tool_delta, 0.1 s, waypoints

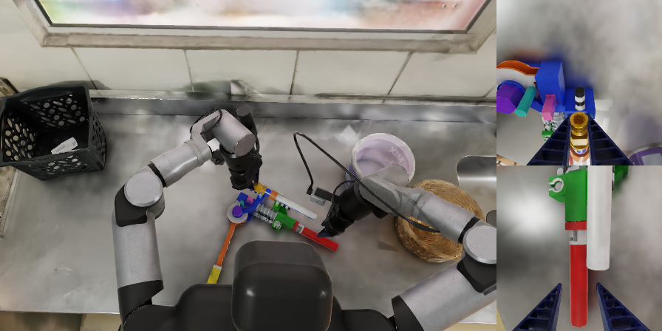R 234 1115 281, -43 89 -15, 43 34 84, 42. L 34 1099 414, 20 97 -12, 48 1 88, 20. Camera 1181, 1 92 40, 100 -1 0

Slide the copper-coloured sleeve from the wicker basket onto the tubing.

R500500500500500500499 L501500505499500502480
